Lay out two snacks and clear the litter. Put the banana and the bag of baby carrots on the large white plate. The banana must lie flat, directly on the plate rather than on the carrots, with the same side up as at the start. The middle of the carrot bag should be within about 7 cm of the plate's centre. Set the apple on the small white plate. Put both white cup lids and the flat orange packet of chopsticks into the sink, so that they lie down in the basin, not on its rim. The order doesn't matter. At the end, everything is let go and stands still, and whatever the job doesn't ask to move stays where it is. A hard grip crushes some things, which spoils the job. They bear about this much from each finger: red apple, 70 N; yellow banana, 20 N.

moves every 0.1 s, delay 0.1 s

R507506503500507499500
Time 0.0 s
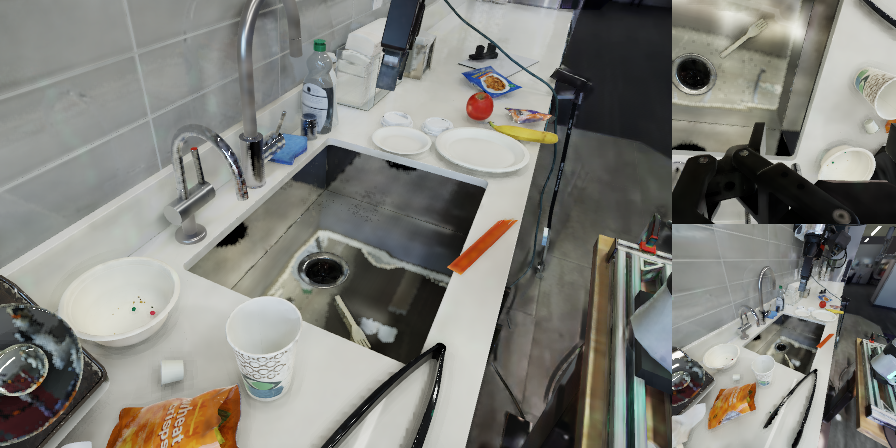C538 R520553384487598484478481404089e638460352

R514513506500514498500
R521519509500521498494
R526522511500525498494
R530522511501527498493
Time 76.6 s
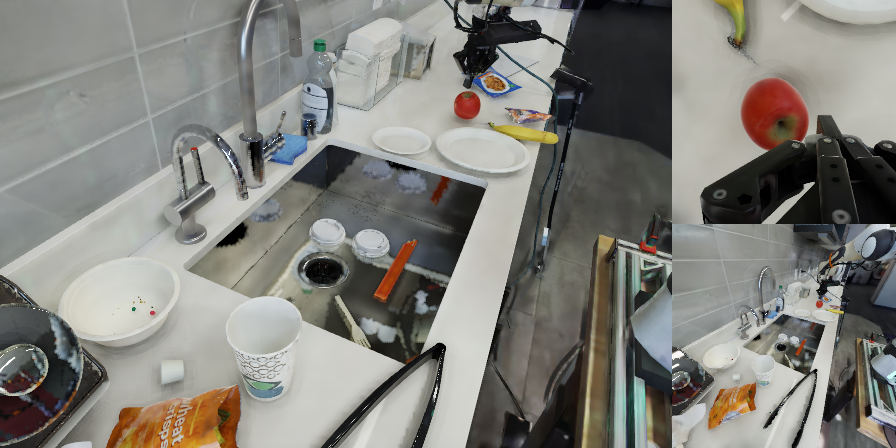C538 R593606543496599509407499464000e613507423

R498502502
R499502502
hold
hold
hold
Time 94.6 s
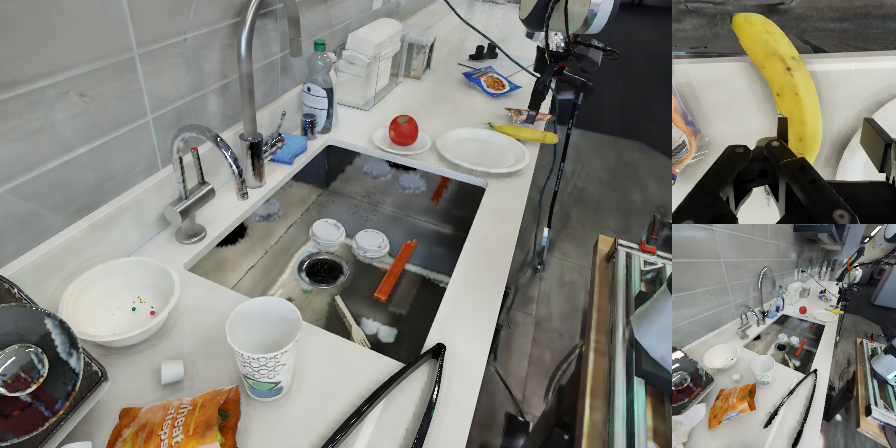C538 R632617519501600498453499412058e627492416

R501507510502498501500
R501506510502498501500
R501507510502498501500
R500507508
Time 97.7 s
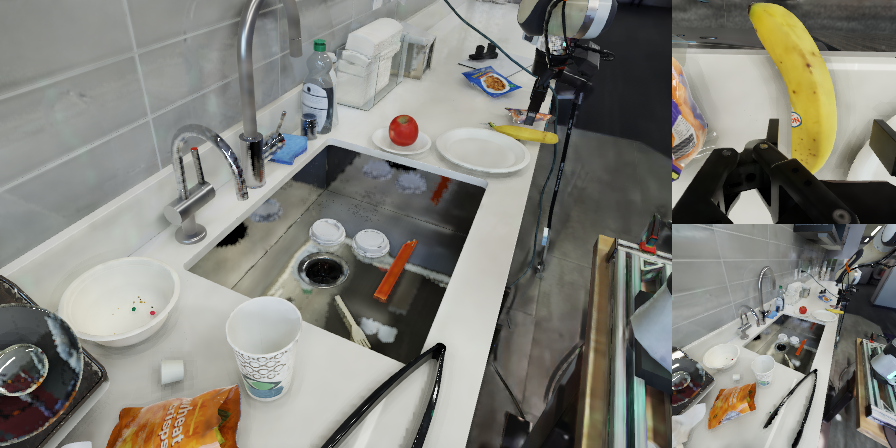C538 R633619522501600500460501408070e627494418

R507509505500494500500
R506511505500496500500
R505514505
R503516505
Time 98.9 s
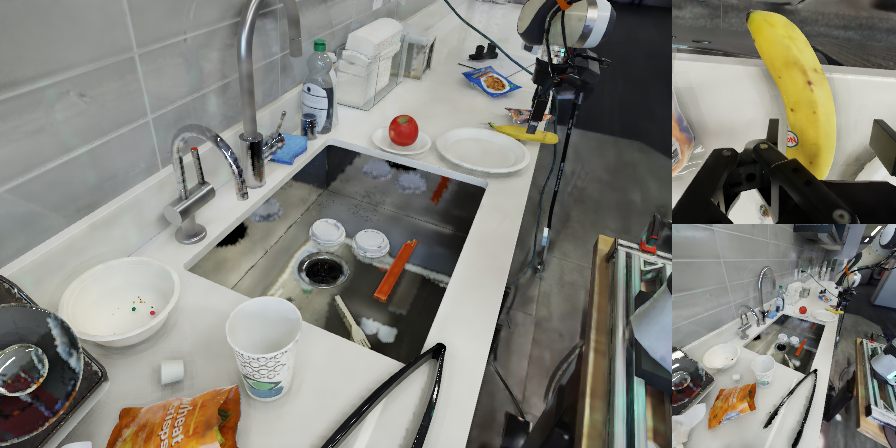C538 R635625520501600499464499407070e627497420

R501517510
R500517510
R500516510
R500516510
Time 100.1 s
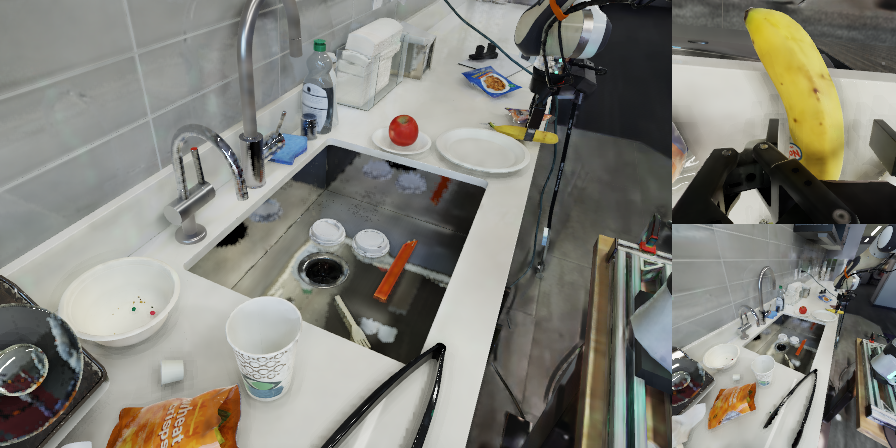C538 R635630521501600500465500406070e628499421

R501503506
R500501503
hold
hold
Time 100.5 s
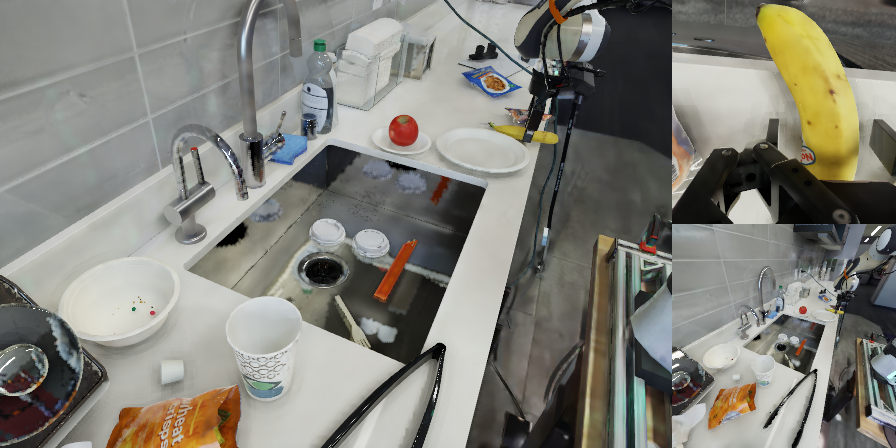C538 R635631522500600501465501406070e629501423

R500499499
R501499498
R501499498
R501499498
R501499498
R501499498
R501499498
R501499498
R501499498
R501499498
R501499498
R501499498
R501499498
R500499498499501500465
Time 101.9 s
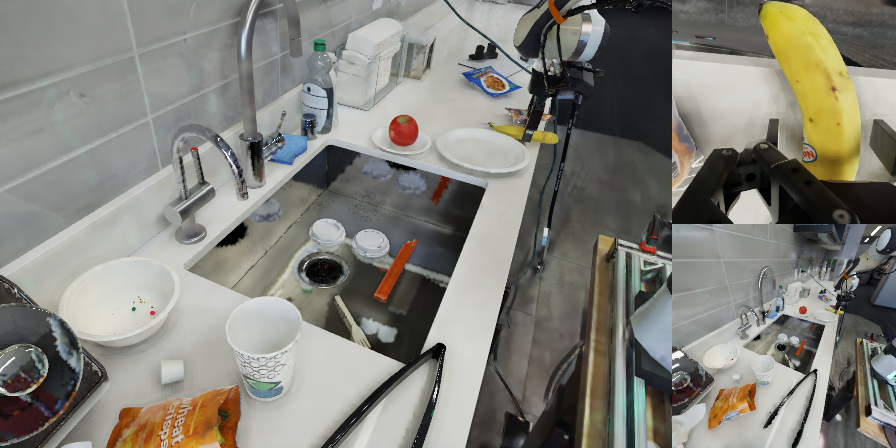C538 R635631523501600501465501406070e629501423

R500499498499501500465
R500499498499501500468
R500499499499501500477
R500499499500501500487
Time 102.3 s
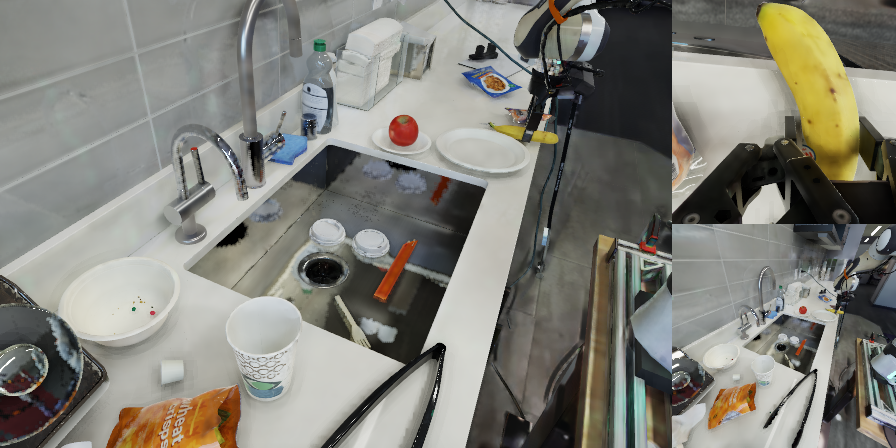C538 R635631522501600500465500406044e629501423

hold
hold
hold
hold
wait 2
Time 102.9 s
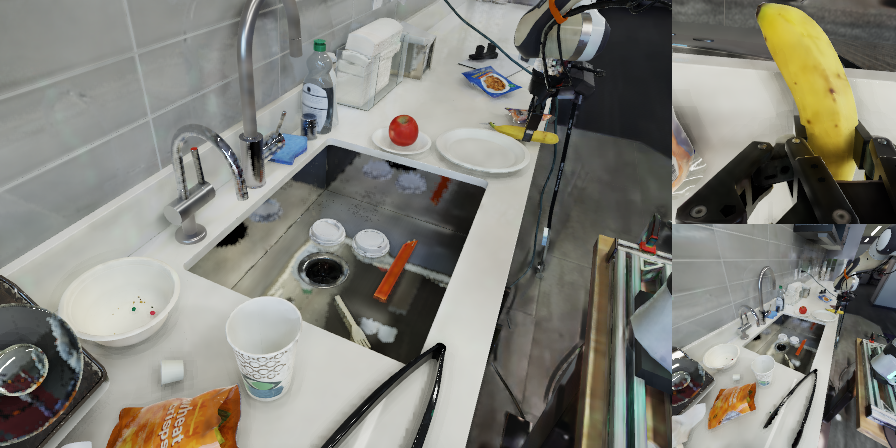C538 R635631522501600500465500406035e629501423

hold
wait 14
R500488502
R500475502
R495455499
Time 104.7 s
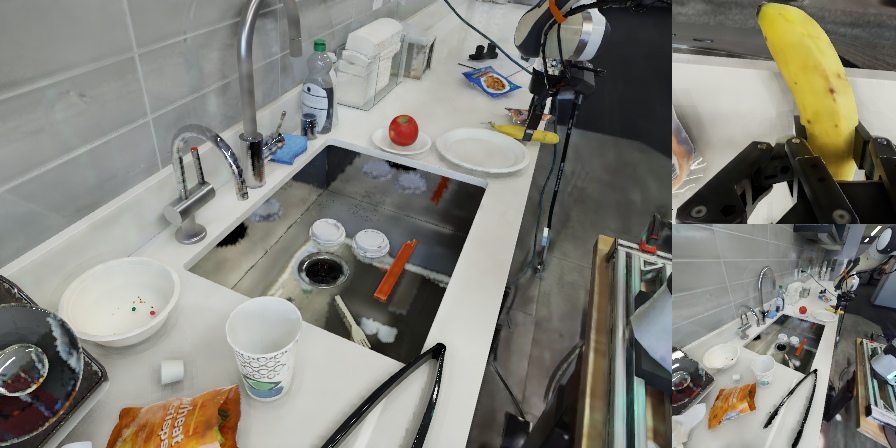C538 R635630522501600501464501407035e628500422

R491439493
R480449481
R471464470499499499500
R466482461
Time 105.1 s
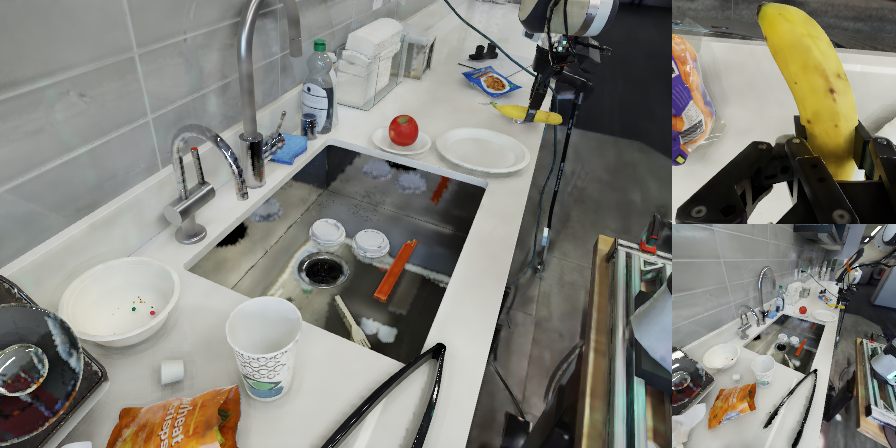C538 R631616523500600503464503407035e627493417

R475495467
R477499469500499498500
R478500471502500497500
R474499469502500497500
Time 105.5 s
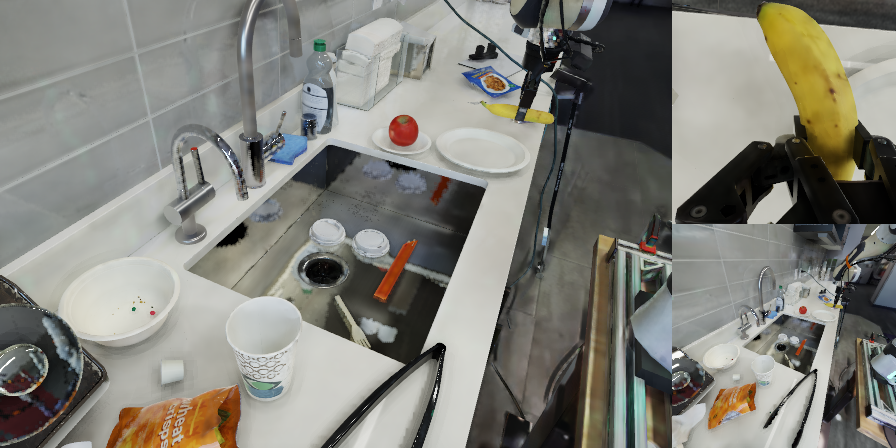C538 R621614513500600502464502407035e624486411

R479497475502499497500
R476496474502499498500
R476495473502499498500
R472495470502499498500
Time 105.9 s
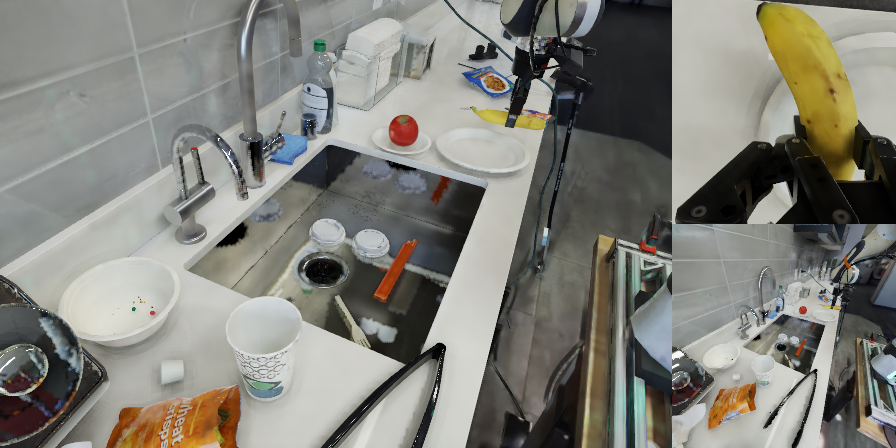C538 R613614505501600503464503407035e621482406

R479495477502499498500
R477495476502499498500
R476495475503499498500
R472496472503499497500
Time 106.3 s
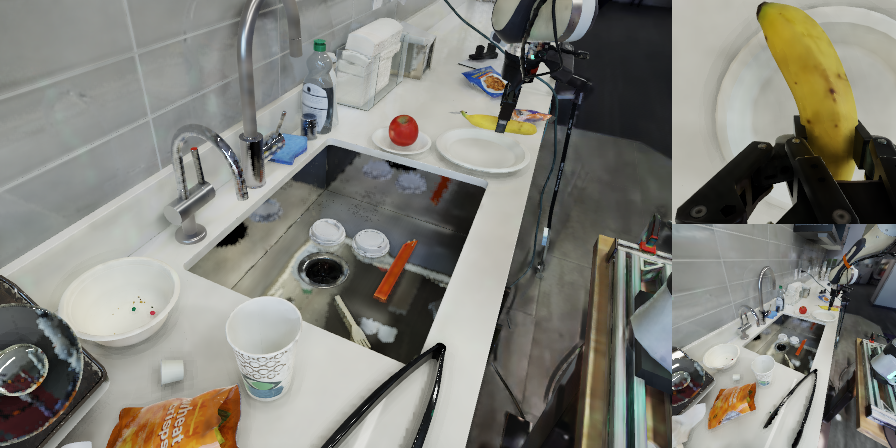C538 R605614497502600505464505407035e618478401

R478496478502499498500
R477502478502499498500
R479508481502499498500
R480512482502499498500
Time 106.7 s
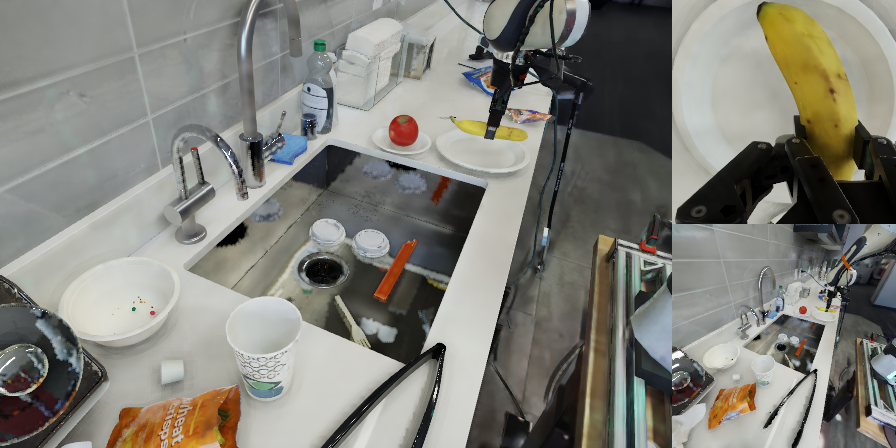C538 R596615489503600506464507407035e616476397

R486517489
R493519496
R499518503
R501519508
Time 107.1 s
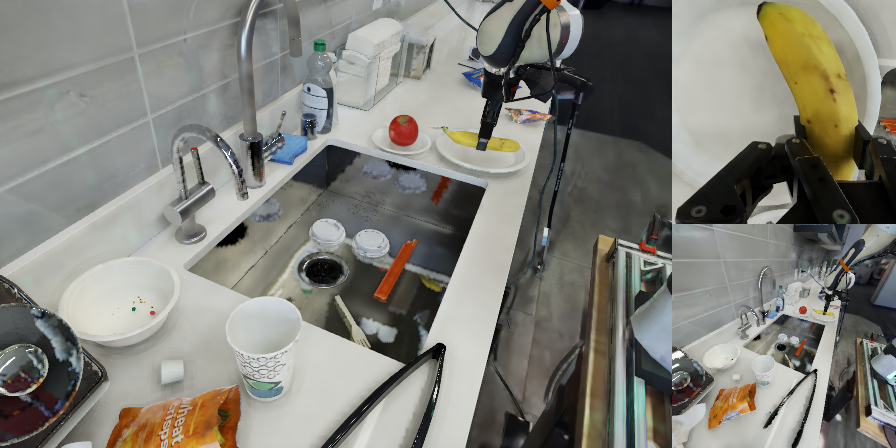C538 R592620483503600507464507407035e614476396

R501518509
R500515510
R499514510
R499513510
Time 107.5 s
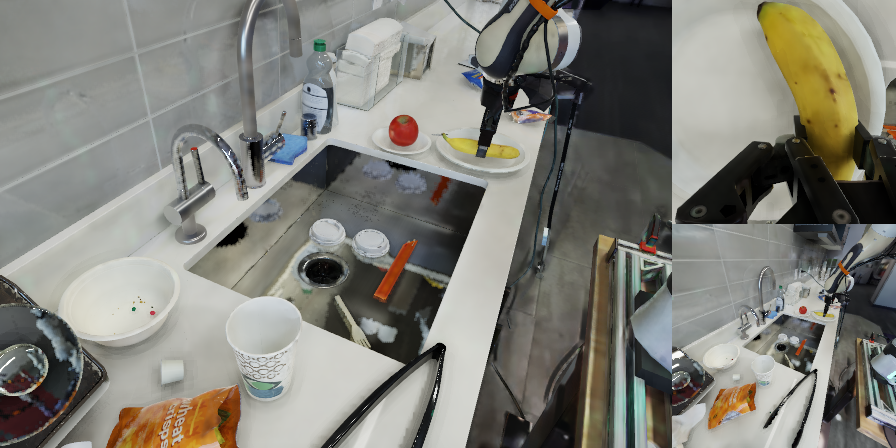C538 R593623482504600507464508407035e613477398

R498513510
R498514510
R498514511
R497511511
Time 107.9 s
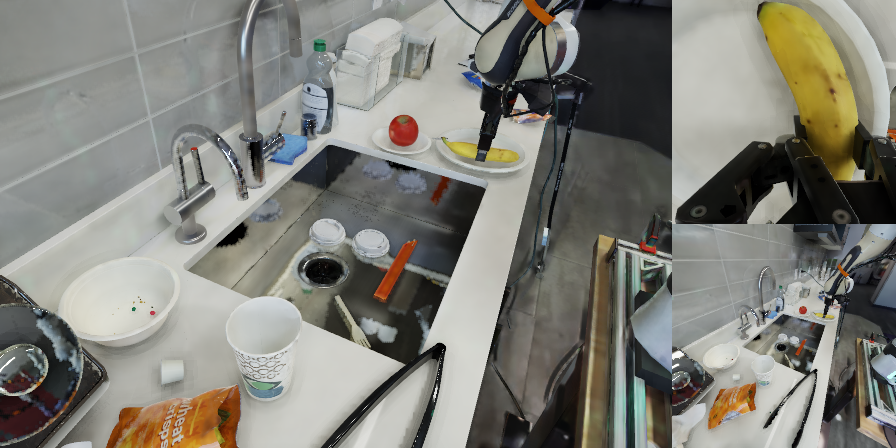C538 R593626482504600507464508407035e612479399

R497509511
R496506511
R496505512
R496505512
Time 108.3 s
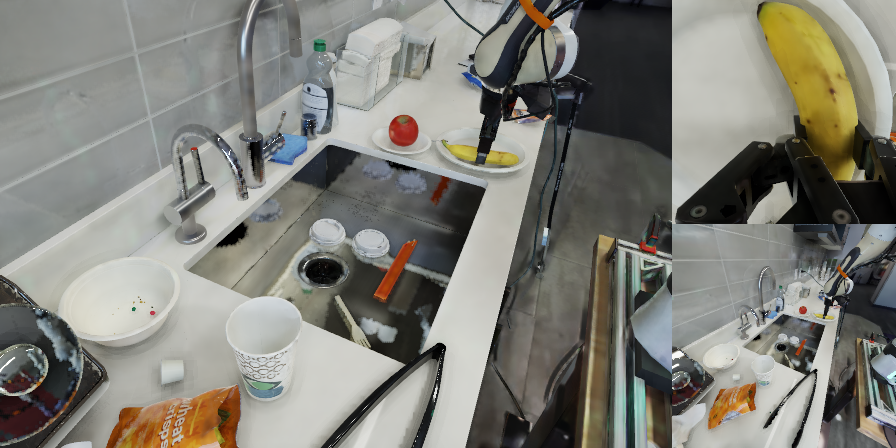C538 R593627482504600507464508407035e612479400

R496505512
R496505510501499500513
R497504508501500500513
R499503504500500500510
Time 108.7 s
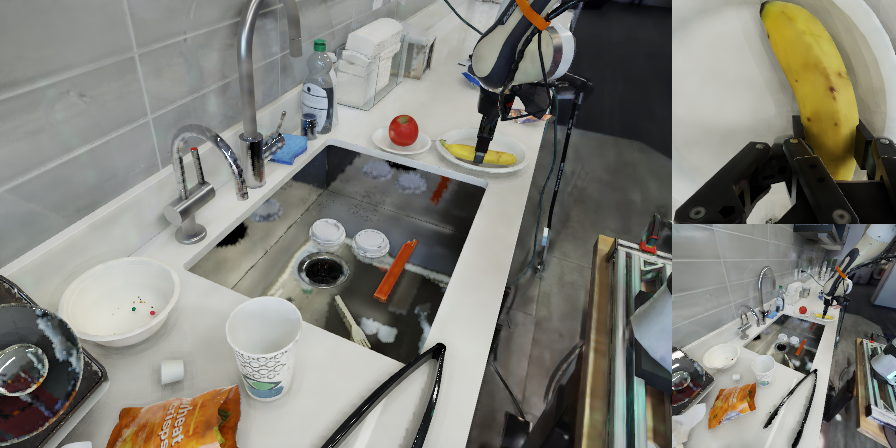C538 R592628484504600508465509407042e611480401

R500502501
hold
R502500498
R501500498
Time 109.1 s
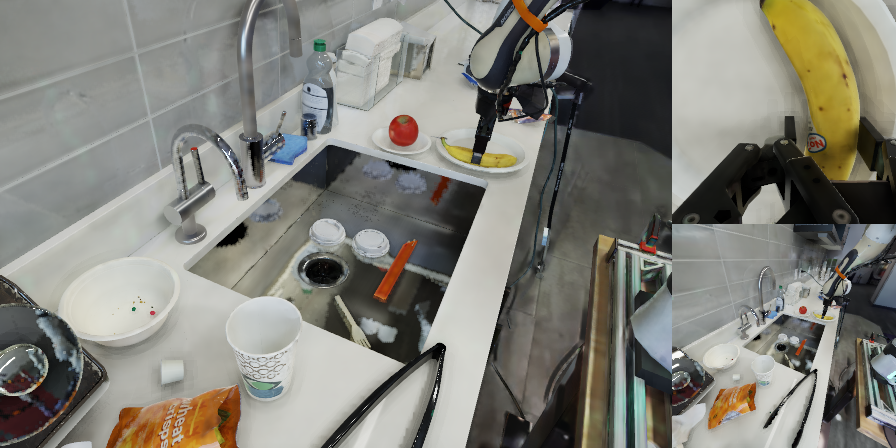C538 R592629485504600508465509407049e611481402

R501499498
R501499498
R501499498
R501499498
R501499498
R501499498
R501499498
R500499498
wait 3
R500498501
R500498503
R500497505
R500496507
R500496509
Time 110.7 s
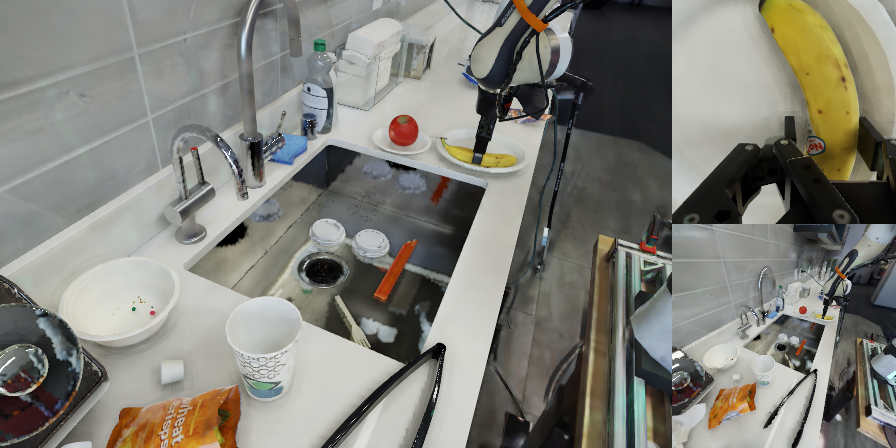C538 R592628485504600508464509407049e611481402

R500496510
R500497508
R500498507
R500500505
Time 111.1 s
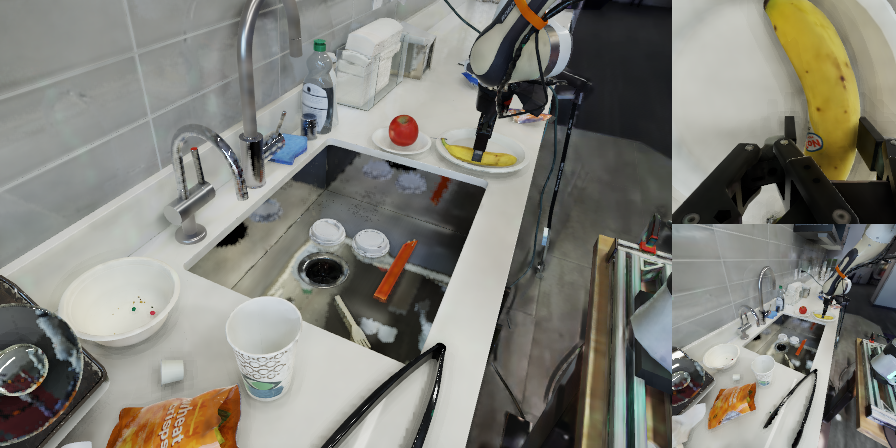C538 R593628487504600508464509407049e612481402

R499500504
R499500504
R499500504
R499500504
R500501503
R500501503
R500502502
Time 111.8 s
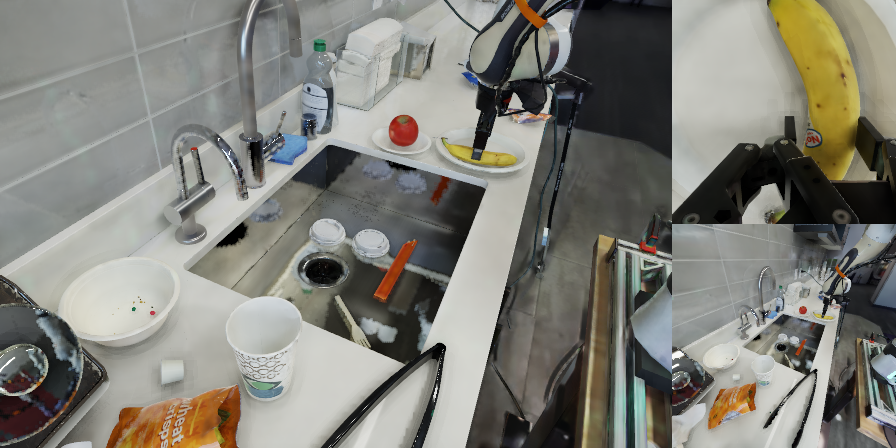C538 R592627488504600508464509407049e612481402

R500502501
R500502501
hold
hold
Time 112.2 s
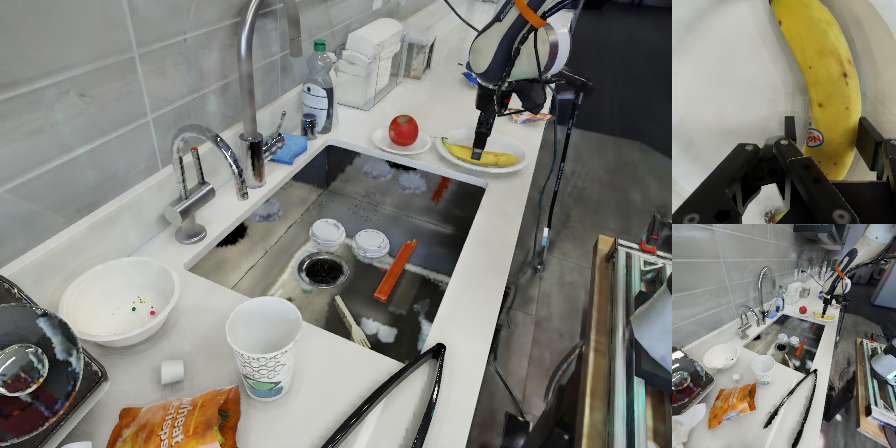C538 R592627488504600508464509407049e611482402

hold
hold
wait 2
R501488500
R500476500
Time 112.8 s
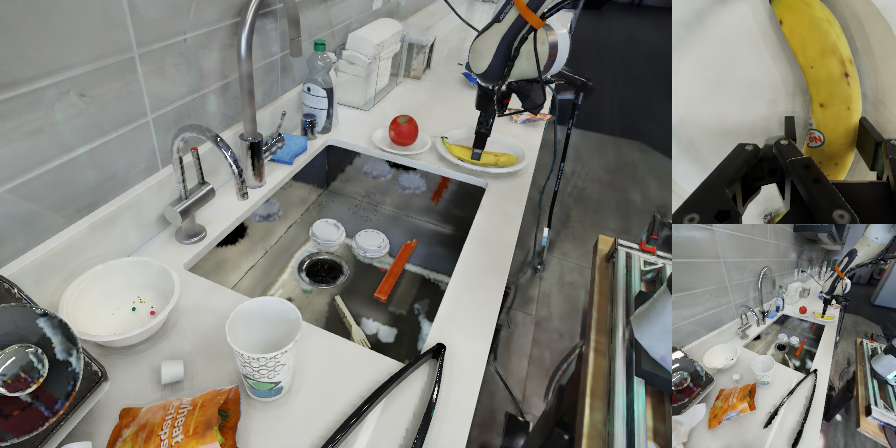C538 R592627488504600508465509407049e612481402

R505456505
R510439509500502500500
R519445518501506501506
R526459524501510502506
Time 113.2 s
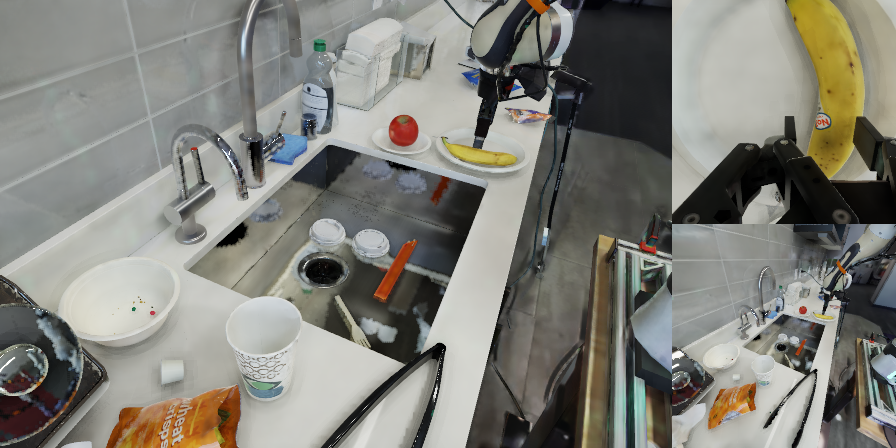C538 R593619492504600508463509407049e613479400

R531476528501513503505
R522490519500511503500
R519498522500512503506
R517502527500512503506
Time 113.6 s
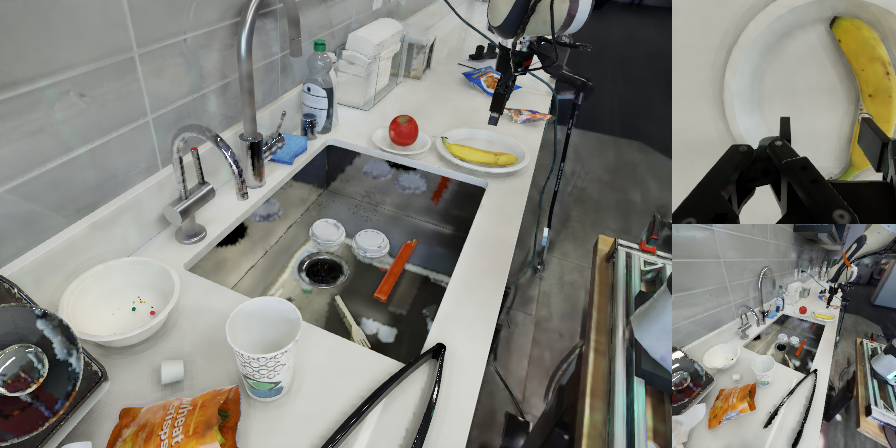C538 R602610500503600509454510412056e617477399

R520504534500514504500
R516504528500511503500
R518504530500512503505
R518503532501513504505
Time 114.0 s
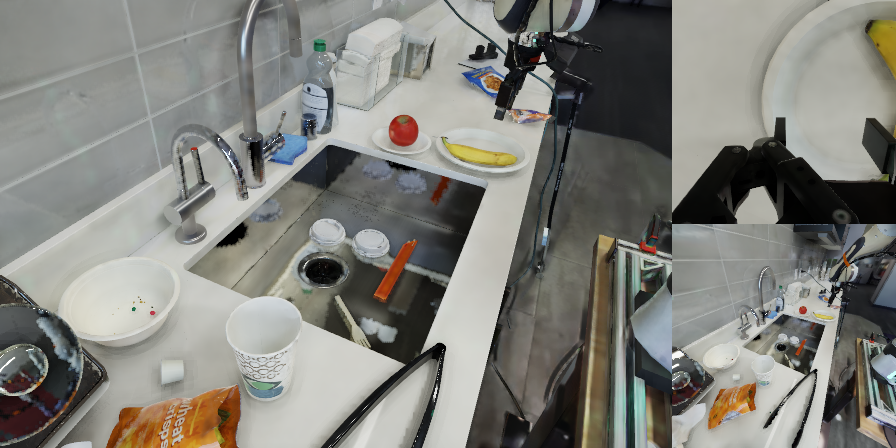C538 R609610508502600510446509416062e619480404

R521502537501515504500
R516502530500512503500
R517503531500513503505
R518503534500514504505
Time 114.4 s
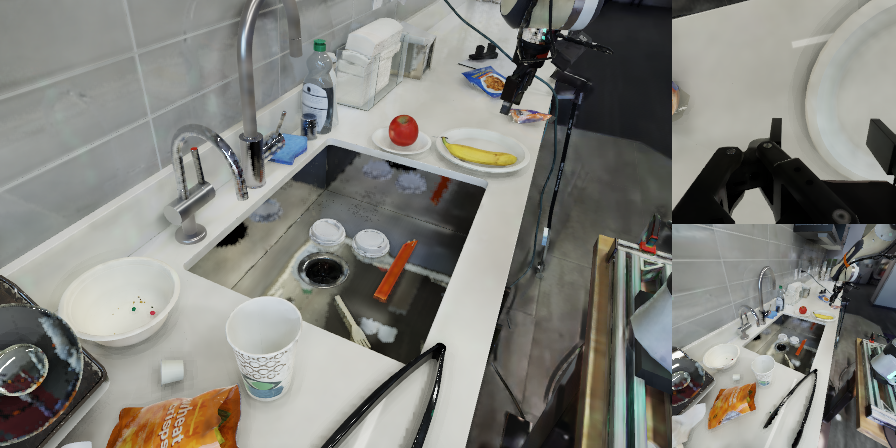C538 R616610517500599511438508422067e620485409

R521503539501516504500
R516502531501513503500
R517503533501513503505
R517503535500514504505
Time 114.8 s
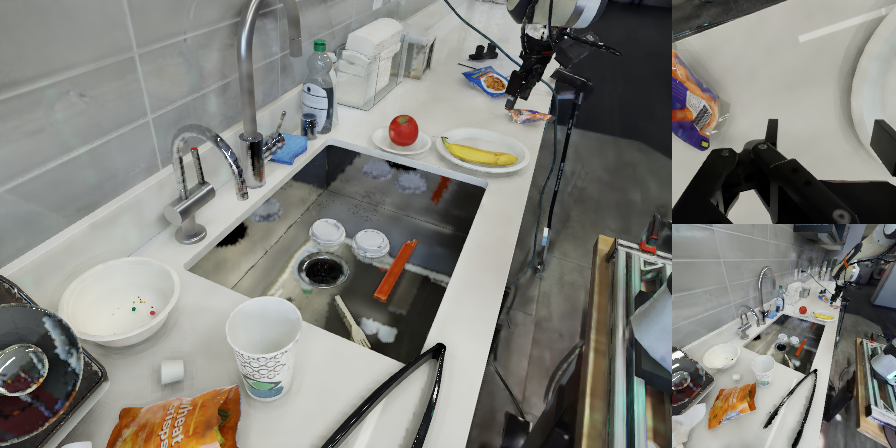C538 R623611527498599512429507430072e623491415

R521502540501516504500
R516502533501513503500
R518503534501513503506
R518503536500514504506
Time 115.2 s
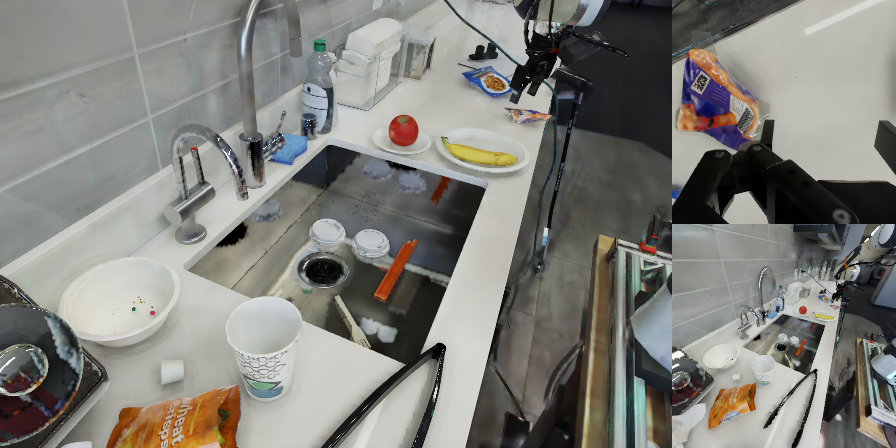C538 R629611535497599513422506438077e625496419

R521502541501515504500
R516502534501513503500
R517504536501513503507
R516505535501513503507
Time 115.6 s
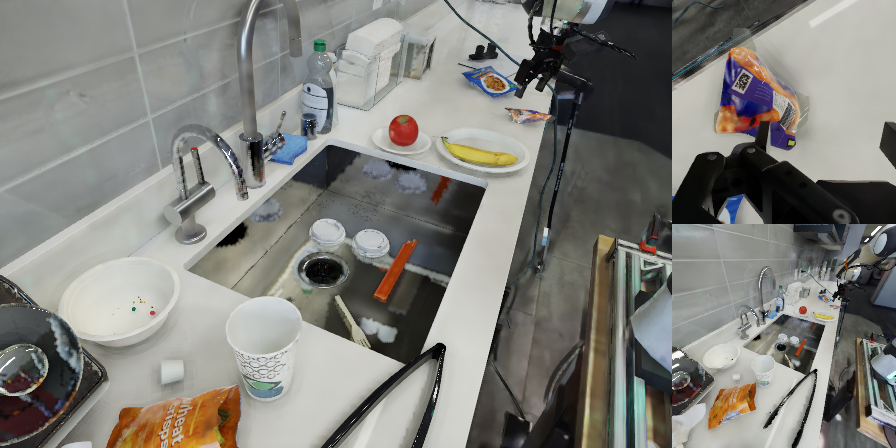C538 R637611545496599514415504447084e628505424

R515505536501513504505
R512505530501510503500
R509508526501509503500
R505510522501509502500
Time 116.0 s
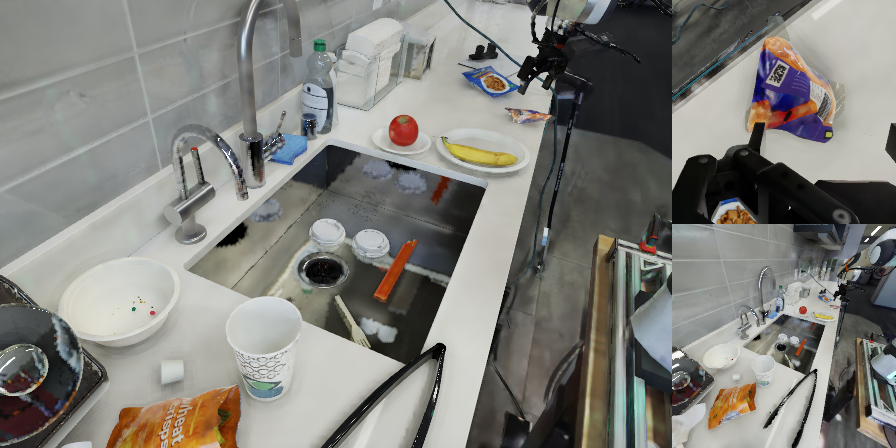C538 R642612551495599514411502454089e631512428

R502510520501508502500
R501509517501507502500
R500508514501506502500
R499508511501505501500
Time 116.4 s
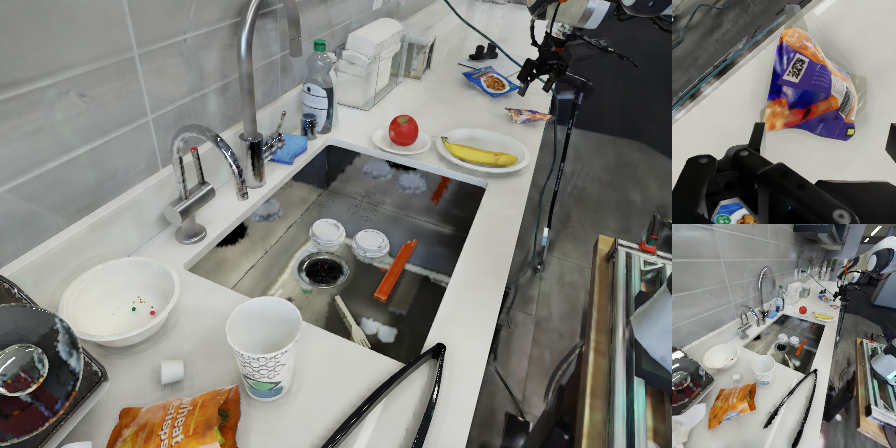C538 R644616555495599515409501458089e633519430

R498508509500504501500
R497506507500504501500
R497506506500504501500
R497506505501504501500
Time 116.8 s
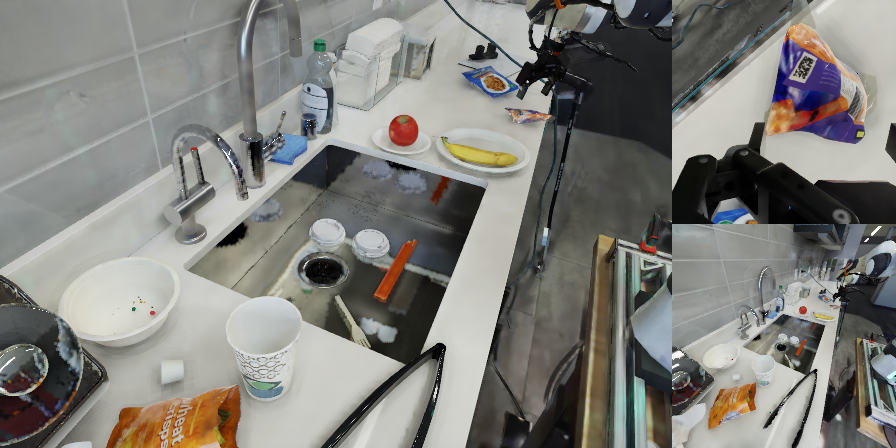C538 R644618557495599515409501458089e634523431

R497504505501504501500
R497501505501504501500
R497499505501504501500
R497498505501504501500
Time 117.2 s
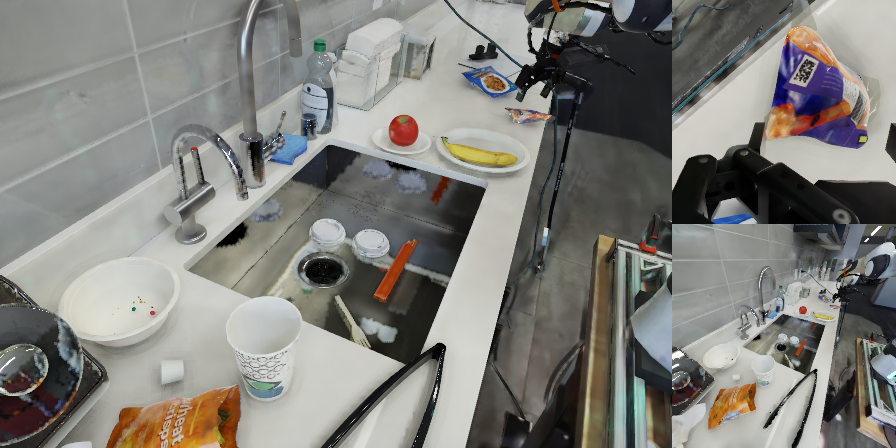C538 R644620557495599515409501459089e634525432

R497498505501504501500
R497499504501504501500
R498499503
R498500502
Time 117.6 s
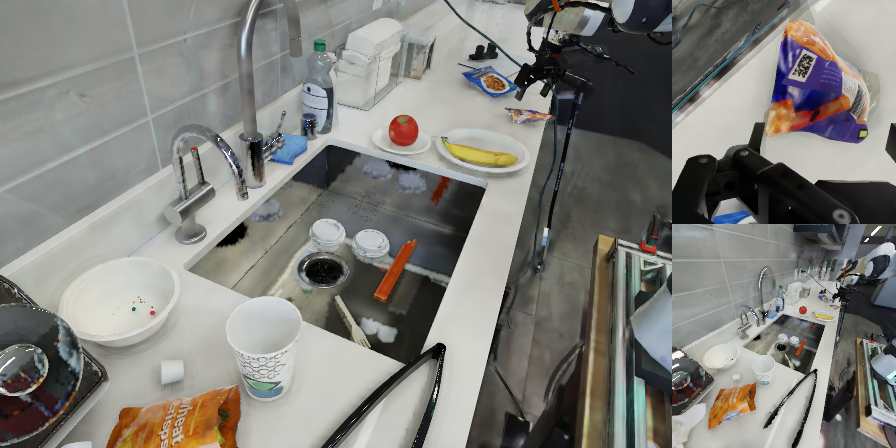C538 R644619557494599515408501460089e634525432

hold
hold
hold
hold
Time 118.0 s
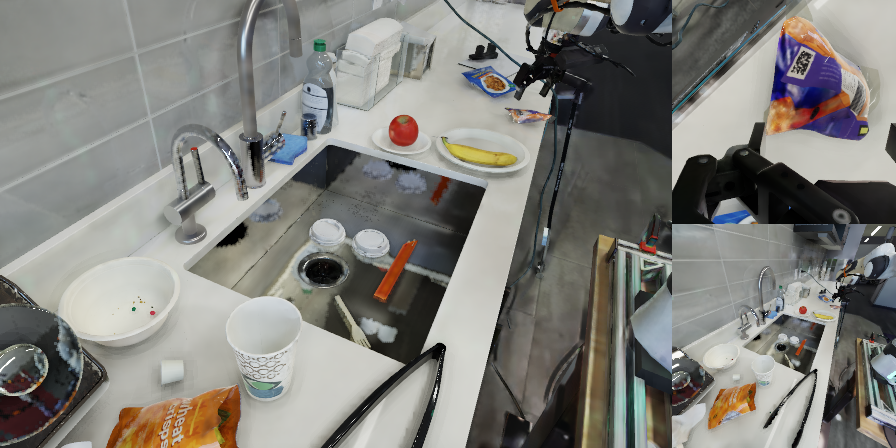C538 R643619558494599516408501462089e634526432

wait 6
R500507500
R500515500501500501500
R500519500
R500520501
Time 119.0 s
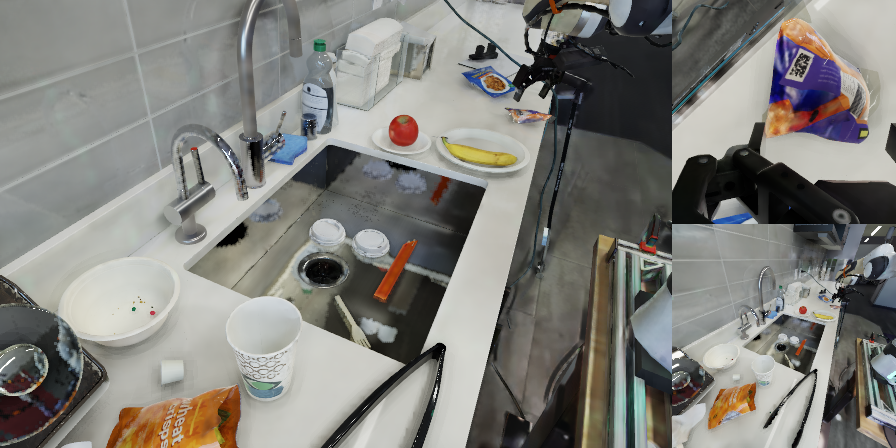C538 R643621558494599515407501462089e633526432

R500517501
R500513501
R499510502
R499509502
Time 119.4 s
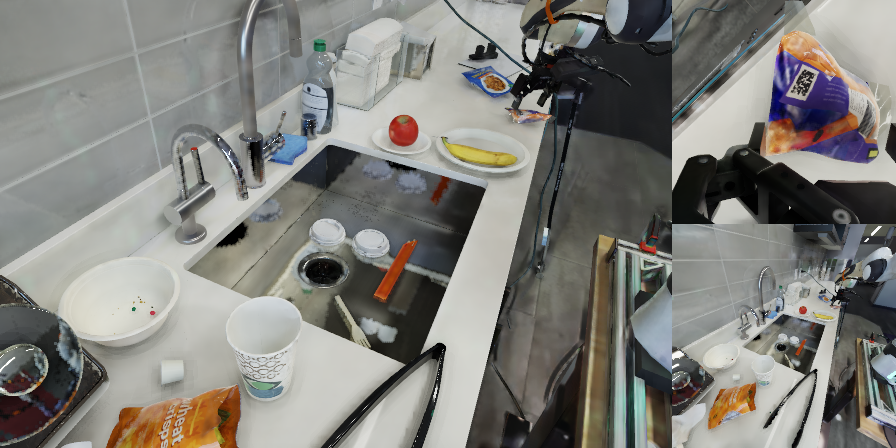C538 R644627557495599515407501463089e633529433

R498509502
R498510502
R498508502
R498508502
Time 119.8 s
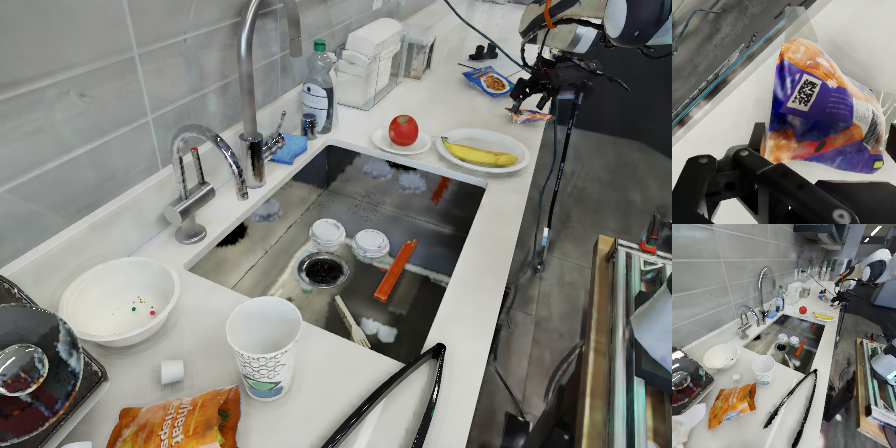C538 R644630557495599515407501463089e633530433

R497508502
R497506502502499501500
R497506502502499501500
R497506502
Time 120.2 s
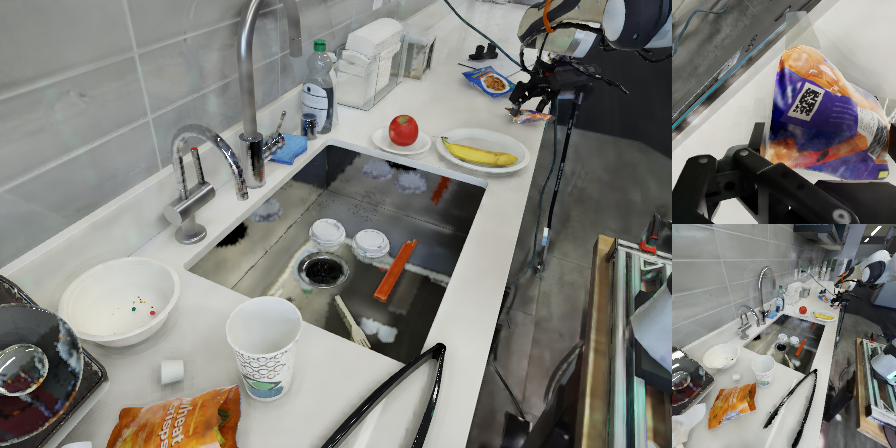C538 R644631557495599516407501463089e633531433

R497505501
R497504501
R497503501
R497502501
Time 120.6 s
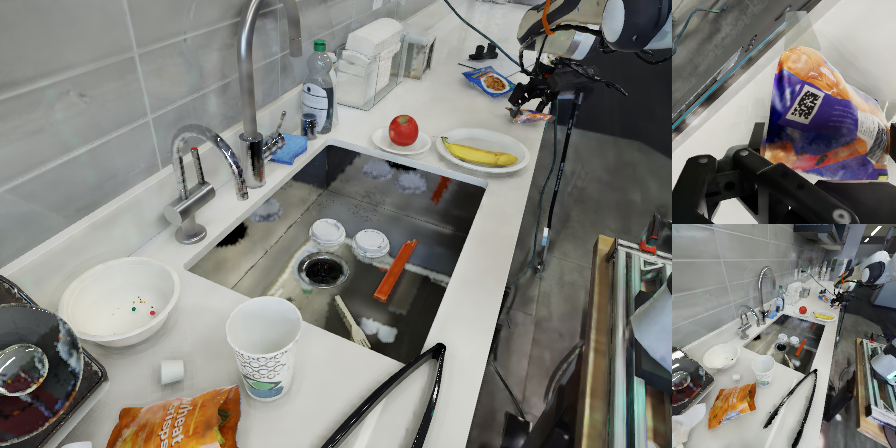C538 R644632557495599516407501464089e633532433

R497502501
R497502501
R498502501
R499501500
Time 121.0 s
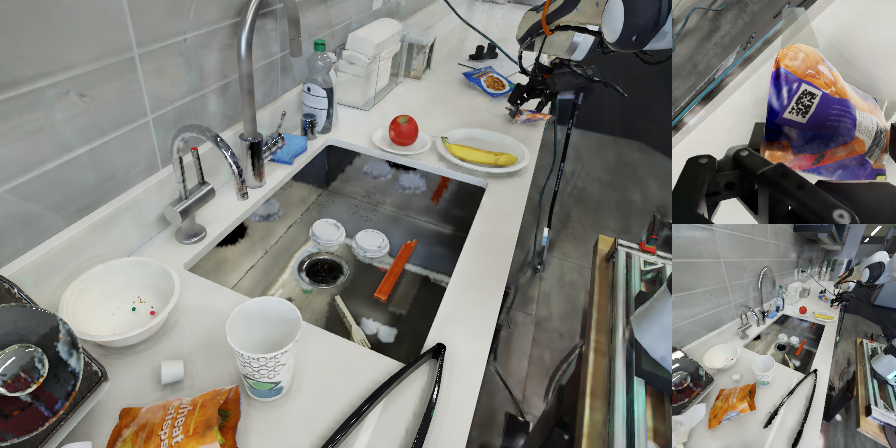C538 R643633557495598517407501463089e633532433

hold
hold
hold
hold
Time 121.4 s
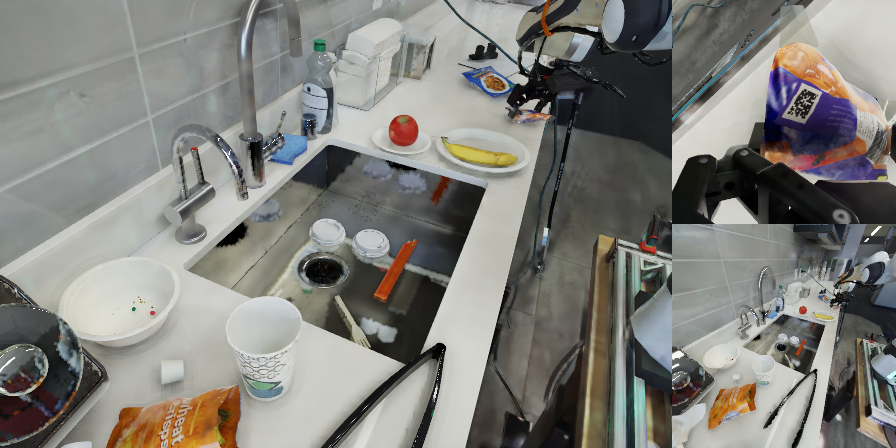C538 R643633557494598517407501463089e633532433

hold
hold
hold
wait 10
R500499499500500500460
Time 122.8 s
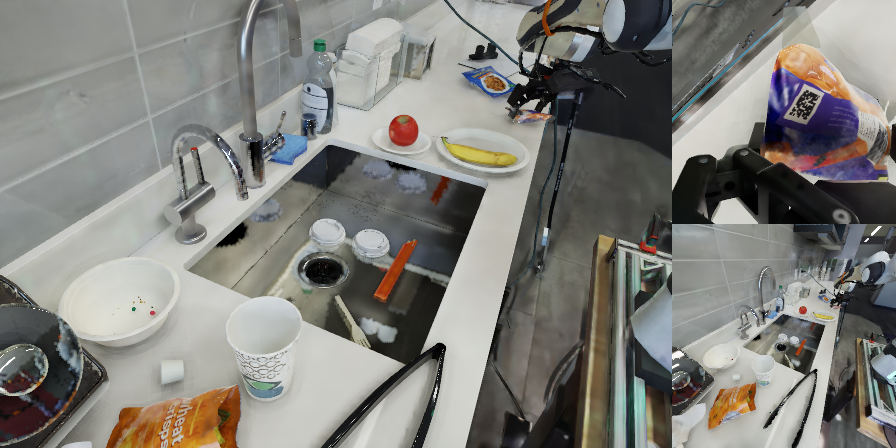C538 R643633557494598517407501462089e634532433

R500499499500500500460
R500500499500500500460
R500502498500500500460
R500502500500500500460
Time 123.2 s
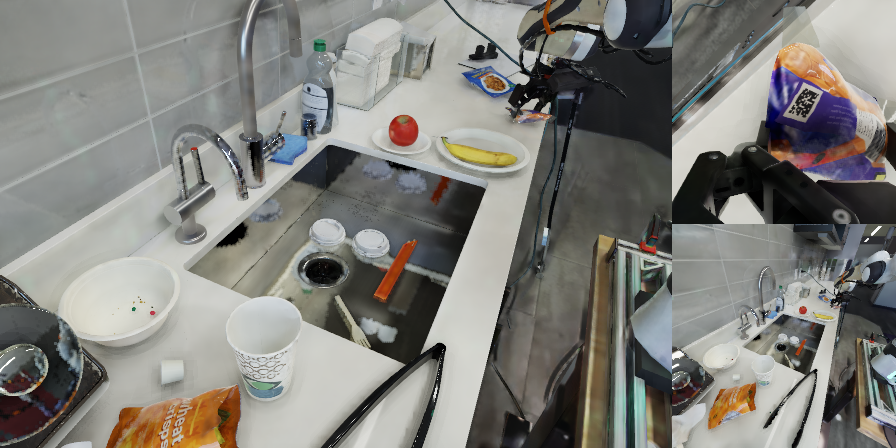C538 R643633557494598517407501463081e634531433

R500501500500500500460
R500501500
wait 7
R500489501
R500477502
R497455500
R495436498
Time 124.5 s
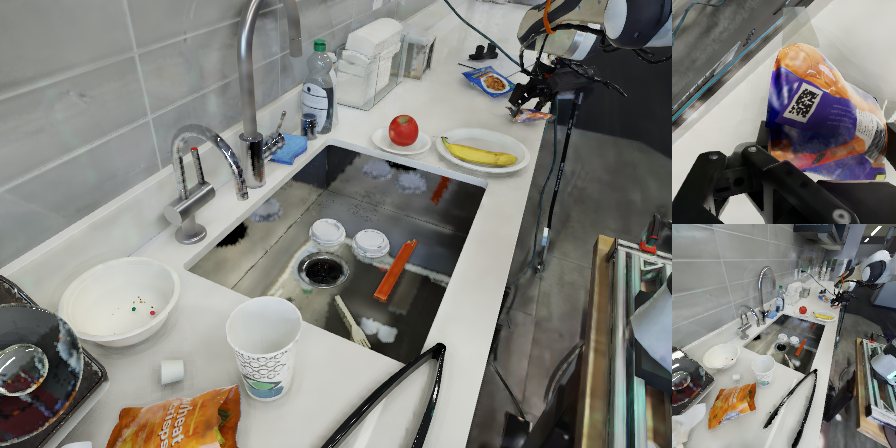C538 R643631558494598518407501463081e633529433

R486440483499498499490
R479452470499497498490
R475468458499496497490
R473482452500496496490
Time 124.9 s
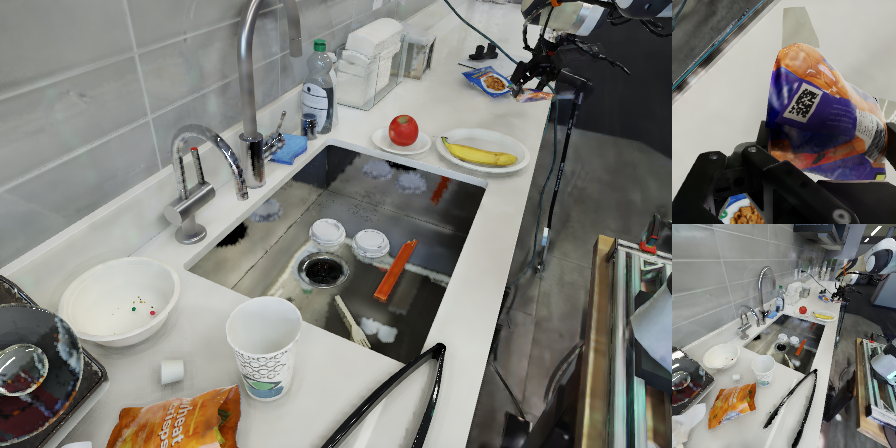C538 R638616557492598520408501461081e631518430

R474489449500497496490
R476492448501497496490
R486491460501498497490
R486489461501497497490
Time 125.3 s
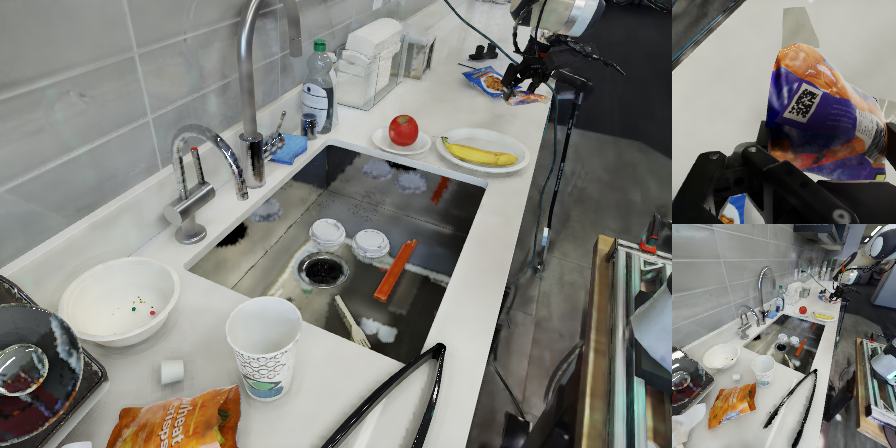C538 R628615545493598520410502457081e625504424

R485488462502497497490
R481488460502497496490
R485488469502498497490
R483488468502498497490
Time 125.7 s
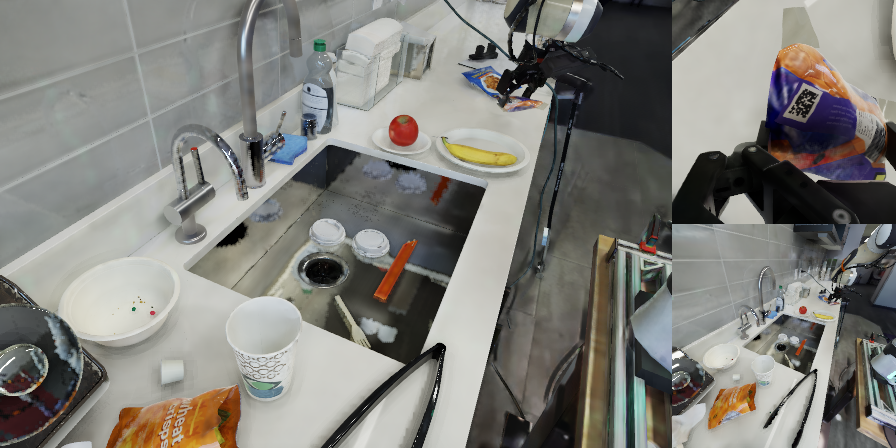C538 R622615534494598520411504454081e621495418

R482487467503498497490
R480488464503498497490
R485488472502498497490
R484487471502499497490
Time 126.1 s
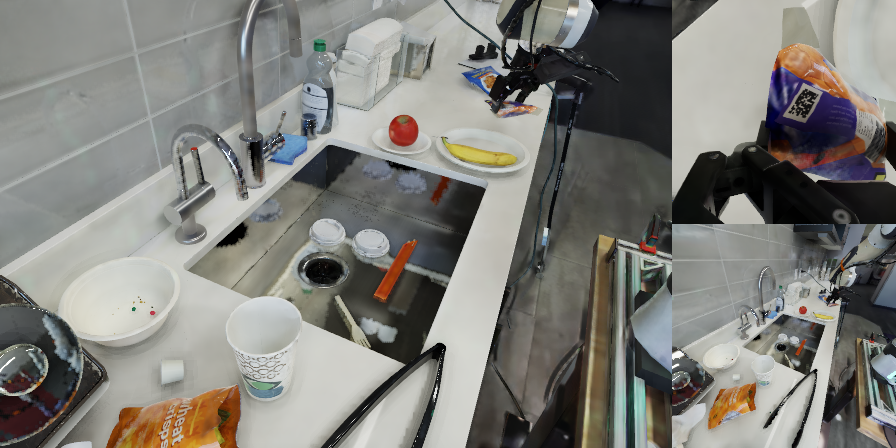C538 R615615524495597522413506451081e618489412

R483487471503499497490
R479487468503499497490
R484488475503500498490
R484495476503501498490
